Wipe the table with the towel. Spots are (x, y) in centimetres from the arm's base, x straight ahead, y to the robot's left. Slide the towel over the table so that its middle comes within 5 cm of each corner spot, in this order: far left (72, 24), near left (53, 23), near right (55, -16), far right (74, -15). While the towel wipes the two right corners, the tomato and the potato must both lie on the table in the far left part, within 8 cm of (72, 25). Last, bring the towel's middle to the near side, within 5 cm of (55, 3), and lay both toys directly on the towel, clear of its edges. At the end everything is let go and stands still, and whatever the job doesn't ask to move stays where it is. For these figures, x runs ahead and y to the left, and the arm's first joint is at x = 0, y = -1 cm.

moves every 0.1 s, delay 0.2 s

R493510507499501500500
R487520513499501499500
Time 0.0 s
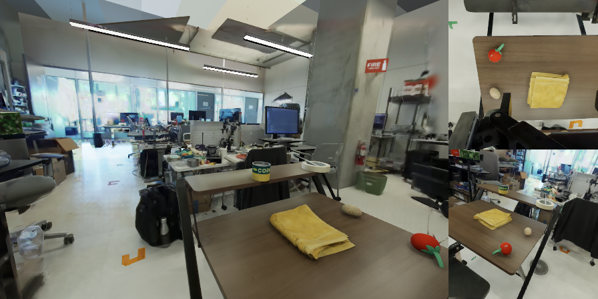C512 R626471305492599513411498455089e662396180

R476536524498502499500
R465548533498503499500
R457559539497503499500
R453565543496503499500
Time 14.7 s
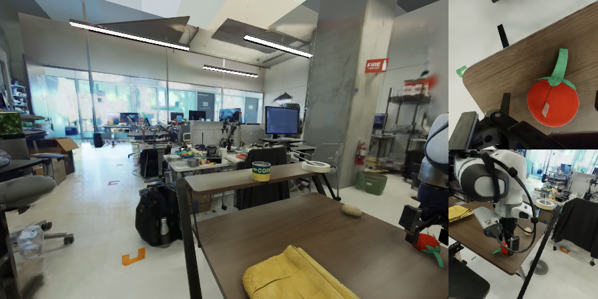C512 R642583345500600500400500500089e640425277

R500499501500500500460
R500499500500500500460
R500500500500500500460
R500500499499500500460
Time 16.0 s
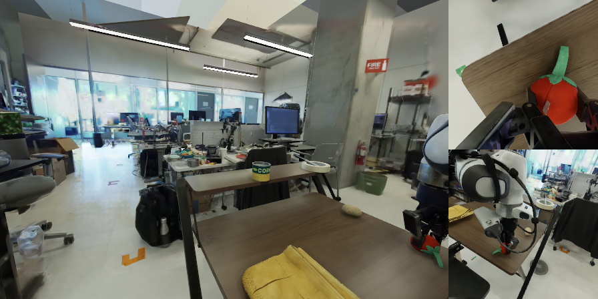C512 R642583345500600500400500500042e640426277

hold
hold
hold
hold
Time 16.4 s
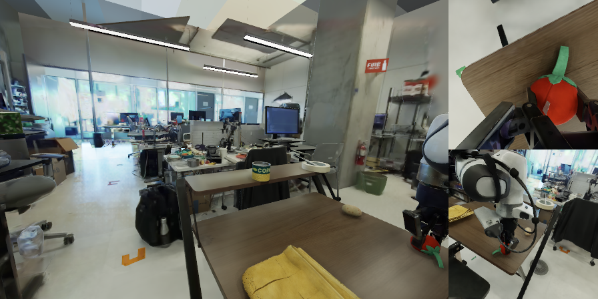C512 R642583345500600499400500500042e640425277

R500488500
R500477500
R495457500
R491438500
R467436500501499500490
R444440498
R425460495501496499490
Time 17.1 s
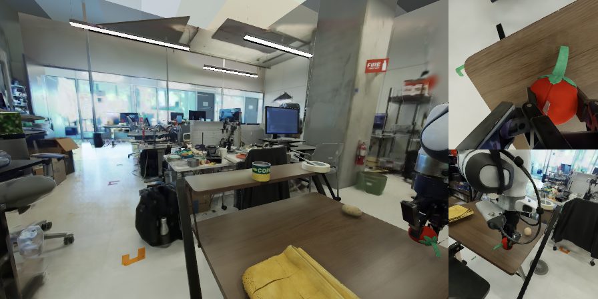C512 R640575348499600499400499499042e639422274

R415477495501494498490
R415490497501492497490
R416497503501492497490
R418499508502492498490
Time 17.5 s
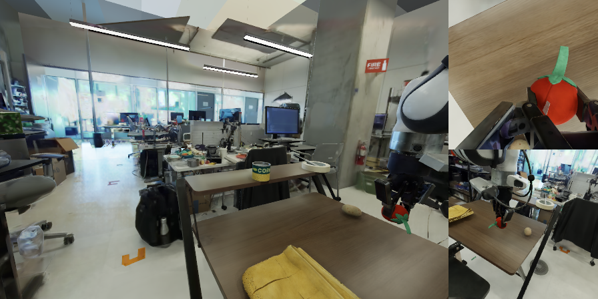C512 R617563349497600500400497493042e632415267

R418502512502492498490
R418503514502492498490
R417504516502492497490
R416504517502491497490
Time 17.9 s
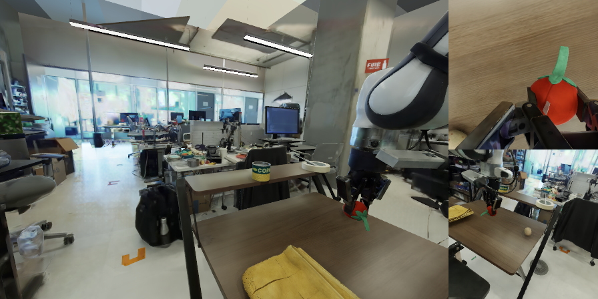C512 R590561349497600500402497482042e622418267

R414504517502491497490
R414505518503492498490
R414505519503492498490
R419510519503492497490
